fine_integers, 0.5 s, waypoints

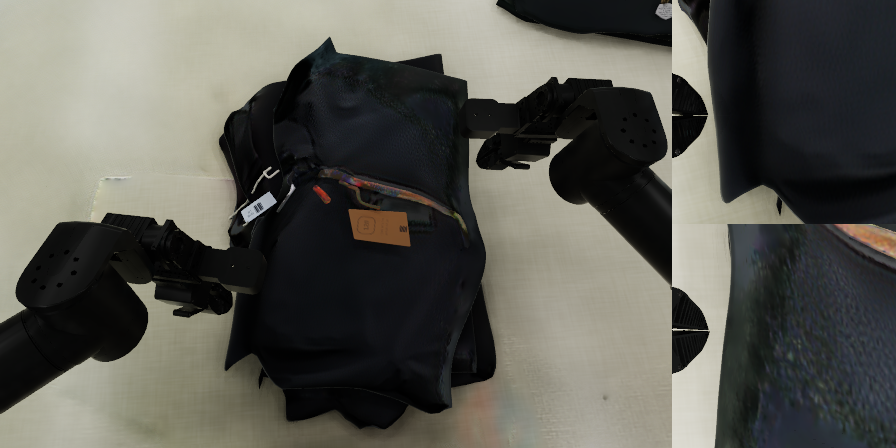R 591 -258 83, 17 17 -97, 99 -7 16, 0. L 387 210 86, -11 -16 -98, -95 29 6, 0. Camera 207 50 836, 36 -4 -93, -11 -99 0
59094,-25758,8279,-22632,-21363,-3717,0,38693,21018,8642,17619,-23683,970,0

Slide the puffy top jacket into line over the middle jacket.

61775,-24481,8622,-22240,-22227,-3837,0,36693,19688,8675,18521,-22770,1152,0
